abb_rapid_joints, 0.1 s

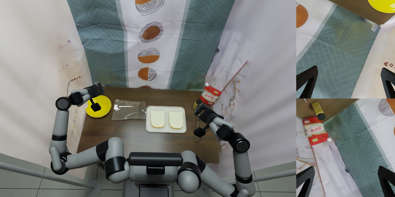R joints 51 67 127 -140 24 -41 -83, 278 -272 429, 77 0 -64, 34 84 42, 89. L joints 11 71 56 -125 -23 -59 -66, 449 337 360, 70 -8 -71, -21 93 -31, 89. Camera -120 32 1186, 53 -1 -85, 0 -100 1
T_ROB_R: MoveAbsJ [50.7,67.3,126.8,-140.4,24.1,-41.3,-83.3], vmax, fine, tool0;
T_ROB_R: g_MoveTo 89.0;
T_ROB_L: MoveAbsJ [11.0,71.2,56.3,-125.5,-22.5,-59.4,-66.4], vmax, fine, tool0;
T_ROB_L: g_MoveTo 89.0;

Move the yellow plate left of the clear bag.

T_ROB_L: MoveAbsJ [4.3,70.2,44.0,-123.3,-29.7,-57.0,-63.0], vmax, fine, tool0;
